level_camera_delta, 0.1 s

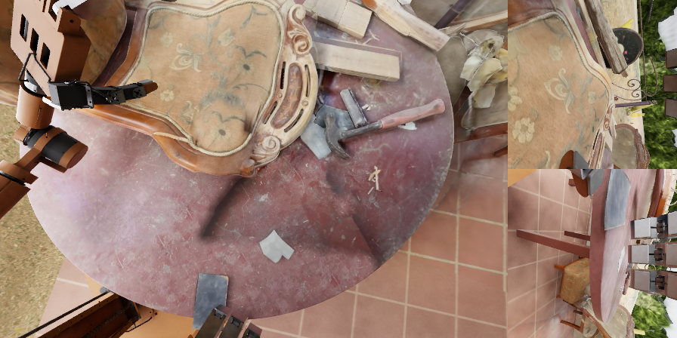R -86 559 -256, 22 85 48, -86 40 -32, 68, tips -133 -45 138, -170 -124 132, -146 -152 130, -122 -178 117. L -213 375 308, 46 83 31, 9 -39 92, 121, tips -132 38 143, -216 178 107, -191 209 105, -161 233 94. Camera 565, 1 98 21, 100 -1 0

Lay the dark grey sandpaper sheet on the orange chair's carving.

R500499503500502500499t500500500i499500500m501501500r499499500 L500500500t500500500i501500501m500500500r501499501
